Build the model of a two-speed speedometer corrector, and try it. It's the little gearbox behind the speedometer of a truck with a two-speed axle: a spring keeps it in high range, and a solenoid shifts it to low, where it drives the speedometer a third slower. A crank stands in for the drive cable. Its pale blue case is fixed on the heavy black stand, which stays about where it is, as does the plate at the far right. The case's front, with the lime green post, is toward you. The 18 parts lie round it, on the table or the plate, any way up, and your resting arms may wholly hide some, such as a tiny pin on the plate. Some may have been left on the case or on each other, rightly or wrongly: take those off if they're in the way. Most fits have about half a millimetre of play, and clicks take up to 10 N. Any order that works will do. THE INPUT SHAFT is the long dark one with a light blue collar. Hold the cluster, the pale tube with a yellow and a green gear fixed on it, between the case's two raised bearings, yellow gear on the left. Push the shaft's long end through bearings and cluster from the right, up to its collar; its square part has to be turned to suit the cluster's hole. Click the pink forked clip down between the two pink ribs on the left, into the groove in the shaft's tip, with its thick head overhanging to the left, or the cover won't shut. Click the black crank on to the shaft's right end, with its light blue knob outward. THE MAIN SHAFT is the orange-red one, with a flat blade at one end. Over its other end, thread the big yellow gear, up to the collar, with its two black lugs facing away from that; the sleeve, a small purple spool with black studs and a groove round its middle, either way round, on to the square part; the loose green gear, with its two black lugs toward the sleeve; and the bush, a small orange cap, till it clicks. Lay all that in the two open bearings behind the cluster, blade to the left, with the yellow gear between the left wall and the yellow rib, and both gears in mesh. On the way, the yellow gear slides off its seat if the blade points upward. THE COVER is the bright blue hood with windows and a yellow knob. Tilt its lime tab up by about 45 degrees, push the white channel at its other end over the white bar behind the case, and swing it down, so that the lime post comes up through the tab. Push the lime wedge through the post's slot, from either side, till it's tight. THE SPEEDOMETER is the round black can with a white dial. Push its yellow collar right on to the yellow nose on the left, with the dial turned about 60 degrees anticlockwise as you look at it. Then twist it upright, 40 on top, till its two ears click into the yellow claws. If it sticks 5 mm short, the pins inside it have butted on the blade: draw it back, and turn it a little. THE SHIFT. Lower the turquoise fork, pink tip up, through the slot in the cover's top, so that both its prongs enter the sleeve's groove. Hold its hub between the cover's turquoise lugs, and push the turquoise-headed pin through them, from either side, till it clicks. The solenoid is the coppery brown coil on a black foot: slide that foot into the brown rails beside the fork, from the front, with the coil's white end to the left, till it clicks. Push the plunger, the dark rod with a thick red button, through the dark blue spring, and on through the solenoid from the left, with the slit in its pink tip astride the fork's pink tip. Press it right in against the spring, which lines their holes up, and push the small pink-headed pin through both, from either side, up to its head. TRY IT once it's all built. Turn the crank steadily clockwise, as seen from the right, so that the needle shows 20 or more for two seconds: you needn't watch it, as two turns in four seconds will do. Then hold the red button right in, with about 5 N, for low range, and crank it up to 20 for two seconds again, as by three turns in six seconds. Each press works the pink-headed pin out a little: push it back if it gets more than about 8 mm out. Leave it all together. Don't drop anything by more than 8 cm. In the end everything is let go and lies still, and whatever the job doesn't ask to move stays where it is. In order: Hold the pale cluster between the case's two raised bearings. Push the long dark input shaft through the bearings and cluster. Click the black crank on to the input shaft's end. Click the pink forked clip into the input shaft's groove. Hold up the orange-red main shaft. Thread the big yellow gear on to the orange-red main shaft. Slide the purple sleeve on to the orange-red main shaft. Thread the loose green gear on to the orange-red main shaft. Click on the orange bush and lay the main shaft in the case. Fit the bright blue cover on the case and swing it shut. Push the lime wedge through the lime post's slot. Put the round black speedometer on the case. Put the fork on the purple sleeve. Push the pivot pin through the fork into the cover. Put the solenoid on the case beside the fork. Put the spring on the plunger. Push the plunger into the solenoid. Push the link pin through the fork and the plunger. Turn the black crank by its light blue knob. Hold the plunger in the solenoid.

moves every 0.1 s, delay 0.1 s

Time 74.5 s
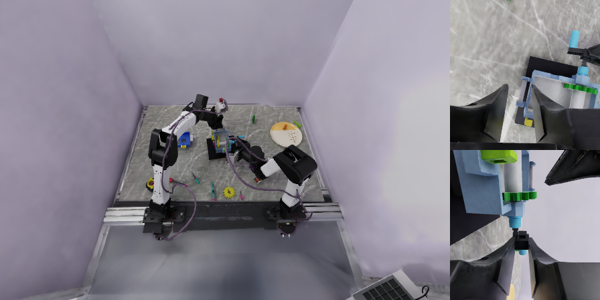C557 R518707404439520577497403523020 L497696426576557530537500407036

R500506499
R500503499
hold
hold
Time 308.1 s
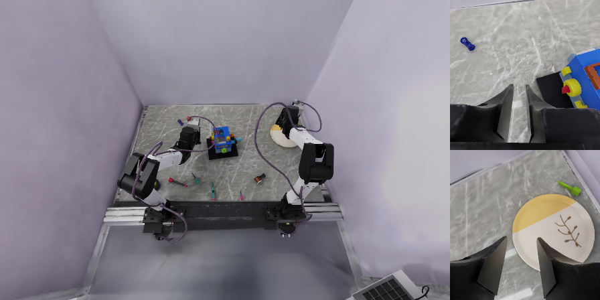C557 R591695437529553580590514459046 L462699412514535593599500485019

R547512515496522499500
R548513515496523498500
R549514514496524498500
R545513513496523498500
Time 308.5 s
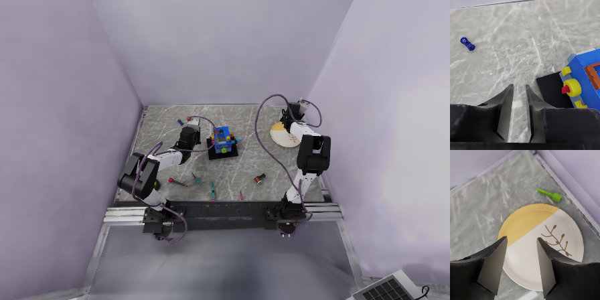C557 R602700444544554572581511443046 L462699412514535593599500485019

R545515511496524497500
R547517510495525497500
R541514507496523497500
R540515505496523497500
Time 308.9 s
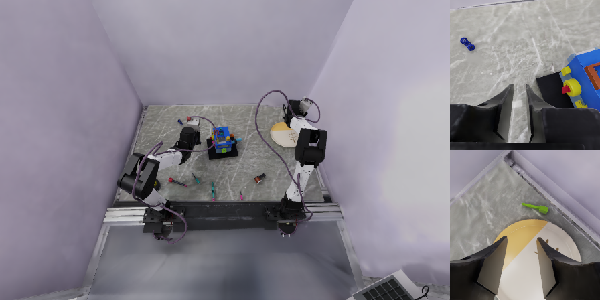C557 R613704451557554562569508428046 L462699412514535593599500485019

R536515499495522496500
R534512500496521496500
R530511498496518496500
R526511494496515497500
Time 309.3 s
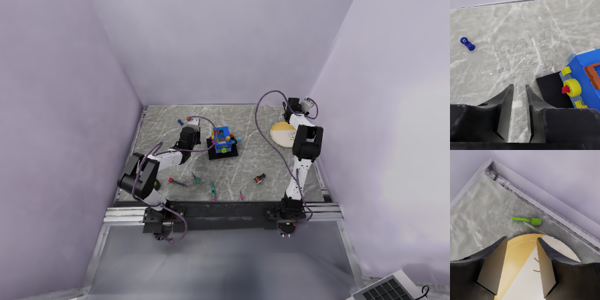C557 R620709455567553551558505419046 L462699412514535593599500485019

R522510492496512498500
R519509493496510498500
R518508494497509498500
R517508494497508498500
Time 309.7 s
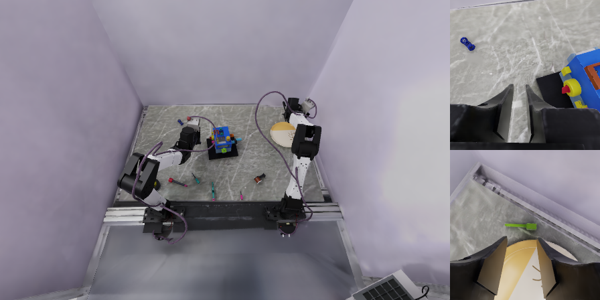C557 R623711455571553546553503415046 L462699412514535593599500485019

R517509494497508498500
R517508495497508498500
R515505495497507498500
R513503493497506499500
